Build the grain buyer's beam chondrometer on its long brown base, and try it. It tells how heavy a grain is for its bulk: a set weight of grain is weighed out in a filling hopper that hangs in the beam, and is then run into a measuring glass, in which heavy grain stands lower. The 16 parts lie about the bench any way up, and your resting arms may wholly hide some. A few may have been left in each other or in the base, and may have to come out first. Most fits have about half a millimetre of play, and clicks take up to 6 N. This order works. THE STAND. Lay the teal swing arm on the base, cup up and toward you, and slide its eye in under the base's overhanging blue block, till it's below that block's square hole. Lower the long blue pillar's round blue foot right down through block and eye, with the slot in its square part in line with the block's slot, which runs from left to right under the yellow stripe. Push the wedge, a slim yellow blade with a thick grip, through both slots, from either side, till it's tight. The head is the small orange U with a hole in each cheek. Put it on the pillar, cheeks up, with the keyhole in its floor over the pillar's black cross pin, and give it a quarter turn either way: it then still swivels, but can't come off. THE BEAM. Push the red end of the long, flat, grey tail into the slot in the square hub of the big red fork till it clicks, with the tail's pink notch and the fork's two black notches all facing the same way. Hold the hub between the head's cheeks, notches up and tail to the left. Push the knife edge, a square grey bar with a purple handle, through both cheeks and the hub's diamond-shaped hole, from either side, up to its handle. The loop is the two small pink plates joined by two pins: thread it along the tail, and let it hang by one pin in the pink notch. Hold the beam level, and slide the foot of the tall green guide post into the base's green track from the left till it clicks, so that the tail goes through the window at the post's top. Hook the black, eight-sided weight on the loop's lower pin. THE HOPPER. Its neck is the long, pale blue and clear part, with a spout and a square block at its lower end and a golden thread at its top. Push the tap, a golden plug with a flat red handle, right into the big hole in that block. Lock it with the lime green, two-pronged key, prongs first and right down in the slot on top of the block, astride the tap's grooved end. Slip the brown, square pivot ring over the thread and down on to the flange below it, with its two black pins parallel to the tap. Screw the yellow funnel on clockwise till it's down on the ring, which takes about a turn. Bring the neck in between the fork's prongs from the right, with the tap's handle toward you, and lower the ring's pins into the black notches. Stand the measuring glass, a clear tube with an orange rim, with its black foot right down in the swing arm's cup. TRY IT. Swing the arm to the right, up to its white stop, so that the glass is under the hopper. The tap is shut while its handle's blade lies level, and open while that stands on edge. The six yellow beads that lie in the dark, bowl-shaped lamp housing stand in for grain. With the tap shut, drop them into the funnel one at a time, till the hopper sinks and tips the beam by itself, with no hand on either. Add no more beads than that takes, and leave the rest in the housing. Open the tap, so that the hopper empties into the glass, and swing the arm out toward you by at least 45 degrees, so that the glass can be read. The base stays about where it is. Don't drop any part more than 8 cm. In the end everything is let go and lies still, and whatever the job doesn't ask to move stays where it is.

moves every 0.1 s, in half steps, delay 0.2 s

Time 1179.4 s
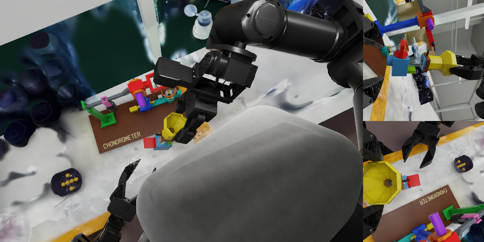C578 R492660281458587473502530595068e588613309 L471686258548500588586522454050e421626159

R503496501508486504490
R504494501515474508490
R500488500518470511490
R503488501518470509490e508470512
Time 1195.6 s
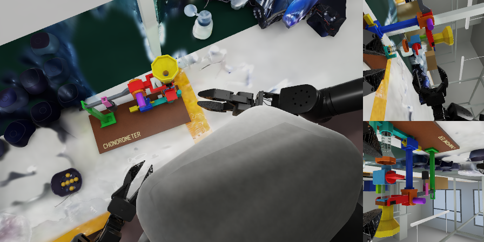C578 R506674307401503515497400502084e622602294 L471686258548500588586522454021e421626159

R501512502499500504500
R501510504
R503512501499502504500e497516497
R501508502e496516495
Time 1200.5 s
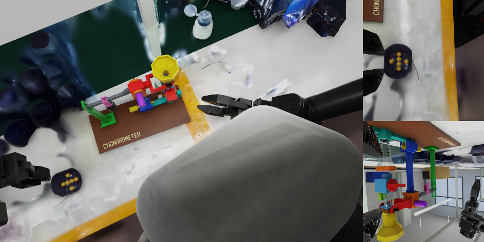C578 R508681306402492517508400502084e616611295 L399675244508598481407500462021e390588190

hold
L501510497e500502500
L504540492e501508502
L506572486498498501500e502516506
L510592480e501522508
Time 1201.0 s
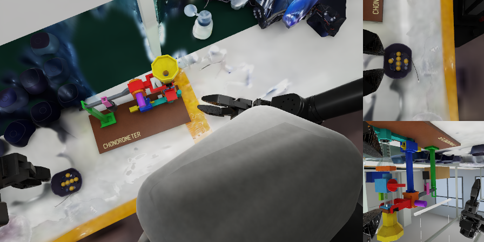C578 R508681306402492517508400502084e616611295 L399677244508598481408500462021e390589190

L512596477e502522508
L512582477499502498500e502520506
L509554482e503514501
L505522490e500506500
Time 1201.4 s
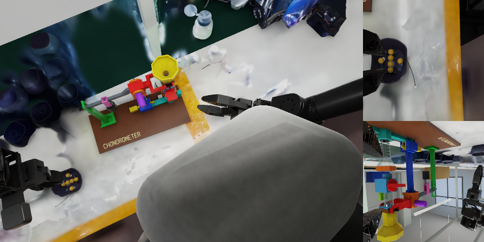C578 R508681306402492517508400502084e616611295 L400695241507598481408499462021e390592191

L502504499
hold
hold
hold
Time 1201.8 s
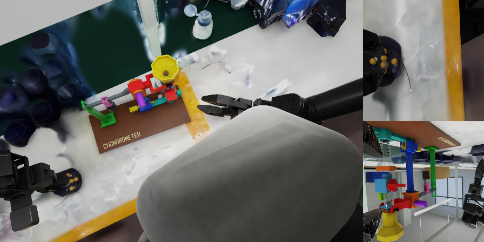C578 R508681306402492517508400502084e616611295 L401699239508598481407500462021e390594191

L496504499503500501500e499494496
L482508497507500508500e500480485
L469510495514500517500e500464468
L470508497521500521500e504454455
L481504500529500518500e509450443
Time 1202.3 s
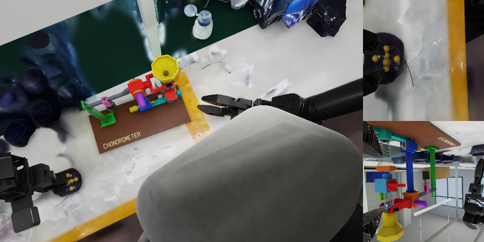C578 R508681306402492517508400502084e616611295 L399701240505598483408498462021e390592190

L501498508533502511500e515452436
L521490512533504504500e520464439
L531486517530504501500e519474448
L528488510519502500500e514484466
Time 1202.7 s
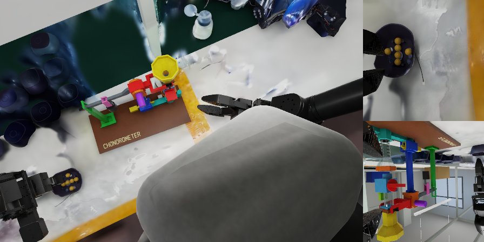C578 R508681306402492517508400502084e616611295 L394702242492600504408495461021e392583180

L515496501508502499500e506494486
L504500499
hold
hold
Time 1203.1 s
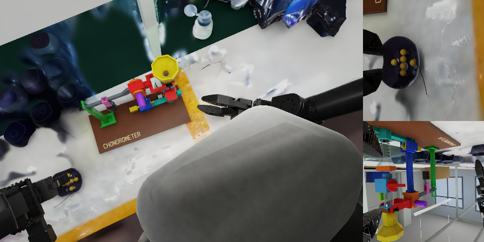C578 R508681306402492517508400502084e616611295 L399700245492598520407500463021e395579172

hold
L497520503e494512513
L494560513e486532536
L497574509e484540543
L502544499e491524526
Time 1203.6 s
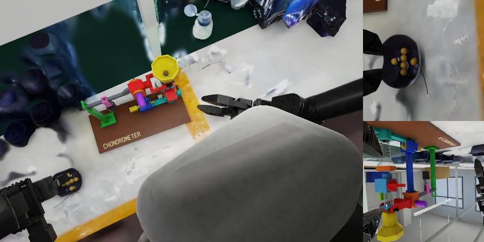C578 R508681306402492517508400502084e616611295 L398703246492598521407500463021e394580173

L501514496
hold
hold
hold
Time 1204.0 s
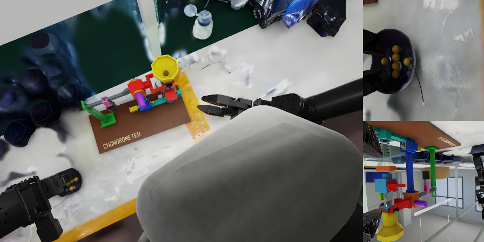C578 R508681306402492517508400502084e616611295 L398710247492598520407500463021e392584178

L501504502
L501506502
L501508502
L500510500
L499510498
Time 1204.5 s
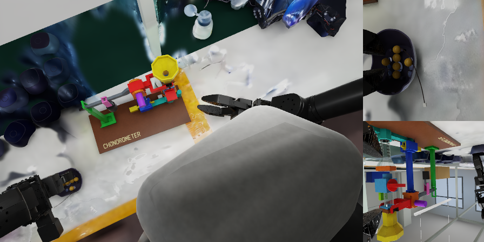C578 R508681306402492517508400502084e616611295 L398711247492598520407500463021e392585179

L501506497
L502506499
L500508500
L499510498
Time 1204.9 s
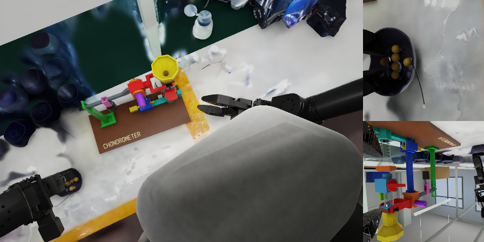C578 R508681306402492517508400502084e616611295 L398712248492598520407500463021e392586179

L499510498
L501510497
L501506497
L501504497
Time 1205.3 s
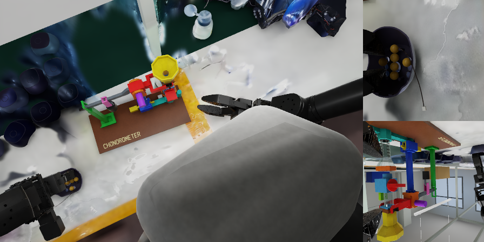C578 R508681306402492517508400502084e616611295 L397713248492598520407500463021e392586180

hold
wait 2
L501500497497500499478
L500500500497500499478
L499500503500500500486
